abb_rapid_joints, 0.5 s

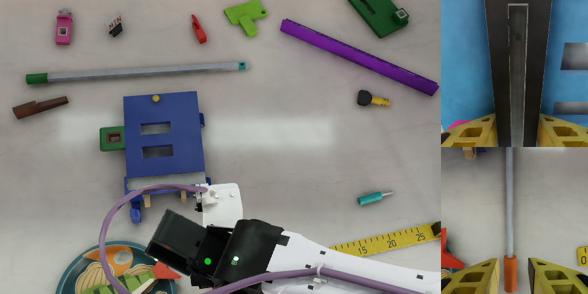R joints 65 94 63 -48 17 57, 184 -32 76, 34 5 -94, 11 -99 -1, 22. L joints 24 117 83 -53 -1 -34, 355 466 25, 3 5 -100, 84 -54 -1, 28. Camera 3 2 859, 40 -5 -91, -3 -100 4
T_ROB_R: MoveAbsJ [65.2,94.1,63.3,-48.0,16.9,57.2], vmax, fine, tool0;
T_ROB_R: g_MoveTo 21.5;
T_ROB_L: MoveAbsJ [23.8,116.7,83.0,-53.4,-1.5,-34.0], vmax, fine, tool0;
T_ROB_L: g_MoveTo 27.9;

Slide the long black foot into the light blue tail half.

T_ROB_R: g_MoveTo 21.8;
T_ROB_L: MoveAbsJ [23.8,113.9,89.9,-63.5,-0.7,-33.6], vmax, fine, tool0;
T_ROB_L: g_MoveTo 0.0;
